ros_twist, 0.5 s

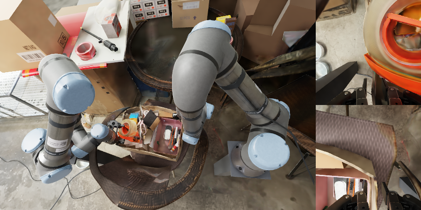R 255 -178 -169, 0 0 -100, -6 -100 0, 31. L 87 248 -147, 5 10 -99, -14 -99 -10, 31. Camera -122 -203 848, 43 18 -89, 8 -98 -16

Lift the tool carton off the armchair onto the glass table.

right_twist: {linear: {x: 0.000, y: 0.000, z: 0.000}, angular: {x: 0.00, y: 0.00, z: 0.00}}
right_gripper: {position: 0.028}
left_twist: {linear: {x: 0.001, y: -0.001, z: -0.001}, angular: {x: 0.00, y: 0.00, z: 0.00}}
left_gripper: {position: 0.028}
